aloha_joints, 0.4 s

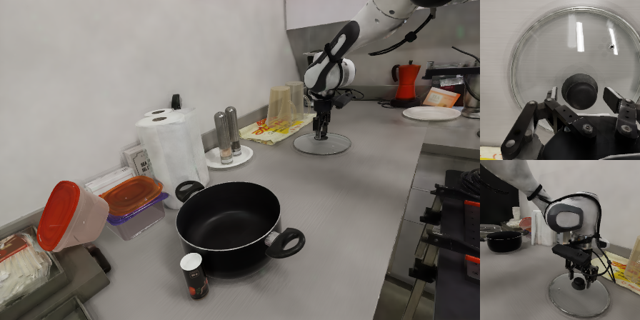R joints -25 50 -6 -84 5 134 -32, 618 -361 42, -1 0 -100, 0 100 0, 71. Camera 254 591 437, 60 -67 -44, -77 -62 -12
[-0.445, 0.867, -0.107, -1.468, 0.091, 2.342, -0.551, 0.85]

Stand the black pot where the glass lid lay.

[-0.432, 0.794, -0.112, -1.500, 0.086, 2.303, -0.540, 0.85]
